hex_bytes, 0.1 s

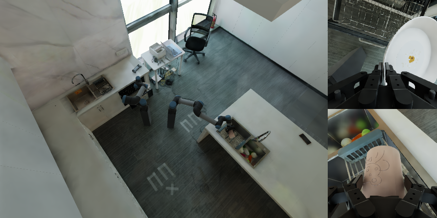R 1030 2375 799, 31 75 -59, -95 24 -20, 75. L -399 2382 1642, 7 100 4, 53 -7 85, 5. Camera 2874, 0 89 45, 100 0 0

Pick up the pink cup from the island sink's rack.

80080080080080080097E82983883D7F77E27F1FEF
